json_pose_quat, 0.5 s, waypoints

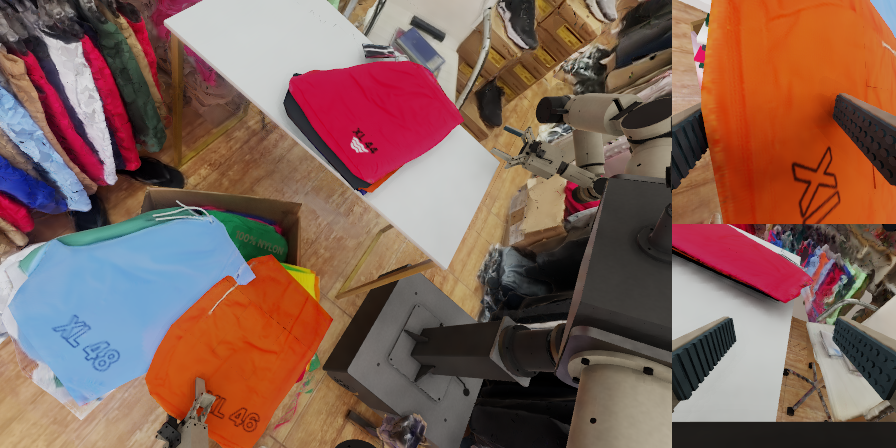R 222 -450 285, 94 1 -34, 13 -93 34, 76. L 455 551 7, 46 -52 -72, -10 -84 54, 76. Camera 516 493 914, -9 -49 -87, -75 -53 38
{"right": {"position": [0.222, -0.450, 0.285], "rotation": [0.100, 0.803, 0.154, 0.567], "gripper": 0.076}, "left": {"position": [0.455, 0.551, 0.007], "rotation": [0.286, 0.928, 0.020, 0.240], "gripper": 0.076}}

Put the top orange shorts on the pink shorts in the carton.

{"left": {"position": [0.455, 0.536, 0.012], "rotation": [0.287, 0.927, 0.020, 0.239]}}
